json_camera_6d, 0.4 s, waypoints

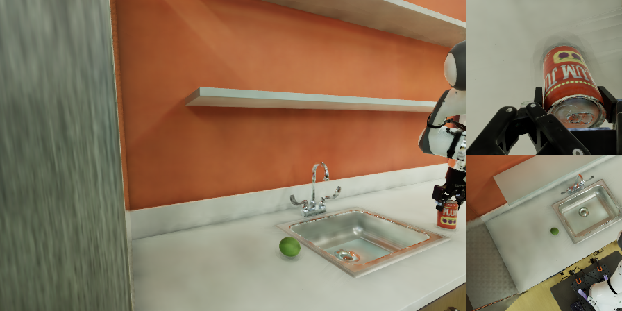R 811 200 888, 1 93 37, -100 3 -5, 58. Camera 396, -2 -99 -12
{"arm": {"position": [0.811, 0.200, 0.888], "rotation": [0.058, 0.367, -0.928, -0.998, 0.031, -0.050], "gripper": 0.058}}

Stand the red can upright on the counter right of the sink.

{"arm": {"position": [0.809, 0.201, 0.891], "rotation": [0.067, 0.376, -0.924, -0.998, 0.022, -0.064], "gripper": 0.018}}
